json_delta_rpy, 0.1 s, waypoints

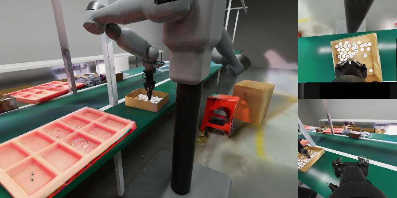R 297 -453 160, 76 30 -58, 36 -93 -1, 89. L 267 -54 21, 0 0 -100, 6 100 0, 9. Camera -252 745 379, 51 -78 -36, -84 -55 -1

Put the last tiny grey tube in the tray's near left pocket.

{"left": {"position": {"x": 0.2, "y": 0.1, "z": 58.3}, "rotation": {"roll": 0.0, "pitch": -0.1, "yaw": 0.1}, "grip": 0.00}}
